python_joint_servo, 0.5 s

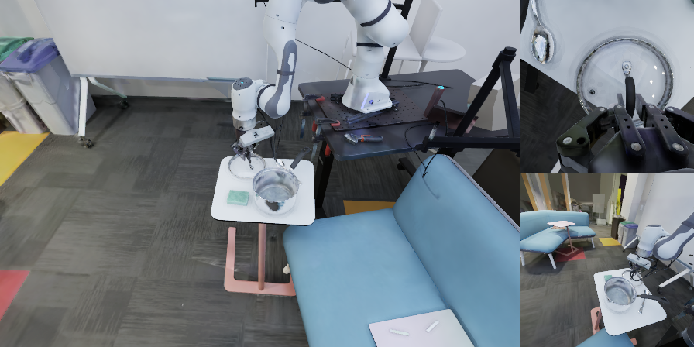R joints 3 48 8 -116 -19 162 95, 549 130 60, 0 0 -100, 93 36 -1, 19. Camera 662 1035 873, -13 -69 -71, -98 19 0
arm.servo_j([0.057, 0.842, 0.139, -2.020, -0.340, 2.832, 1.661])
arm.gripper.move(0.019)

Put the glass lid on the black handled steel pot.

arm.servo_j([0.033, 0.723, 0.175, -2.084, -0.320, 2.775, 1.651])
arm.gripper.move(0.000)
